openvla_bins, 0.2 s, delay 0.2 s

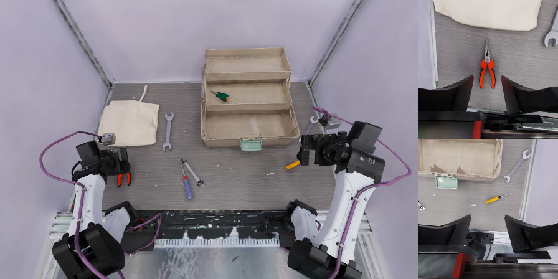R 360 50 710, -6 -21 98, 100 -8 4, 90. L -377 113 851, -7 -13 99, 99 -13 6, 71. Camera 864, -1 -49 -87

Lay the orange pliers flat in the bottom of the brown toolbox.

128 129 129 127 128 129 255 129 133 144 127 129 128 199
